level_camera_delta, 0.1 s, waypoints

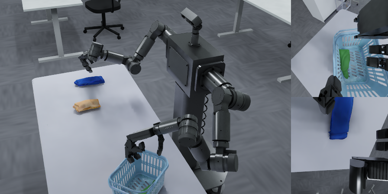R -376 1138 2065, 22 97 -3, -21 2 -98, 118, tips -61 -31 152, -101 -166 146, -75 -185 143, -6 -90 64. L 10 1020 1037, 36 88 -31, -93 36 -6, 81, tips -59 68 138, -75 157 130, -55 188 129, -11 105 32. Base. Camera 1276, 0 56 83, 100 0 0

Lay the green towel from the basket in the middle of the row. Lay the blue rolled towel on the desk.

R500500500500500501501t500500500i500500500m500500500r500500500 L500501501500500500502t500500500r500500500 B505500499
